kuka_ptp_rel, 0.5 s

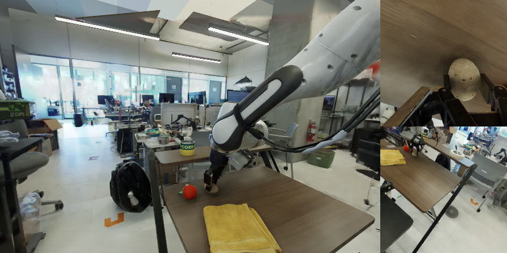R joints 15 67 -1 -71 7 149 -21, 754 199 30, 17 11 -98, -50 87 1, 42. Camera 266 513 372, 90 -39 -17, -39 -92 3

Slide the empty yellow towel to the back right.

PTP_REL {A1 -0.24, A2 -8.46, A3 0.73, A4 -9.16, A5 -0.53, A6 0.48, A7 -3.37}
GRIP(80.2)
